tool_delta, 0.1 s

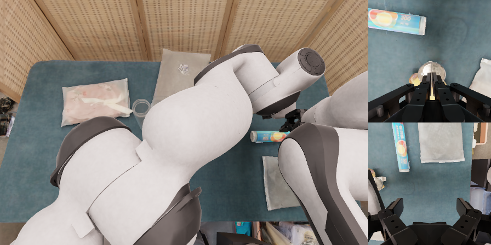R 280 546 148, 0 100 2, -5 2 -100, 85. L 275 703 346, -3 99 16, -99 -1 -17, 2. Camera 866, 3 93 37, 100 -3 0

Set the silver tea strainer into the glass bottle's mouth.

L493540469500500500498
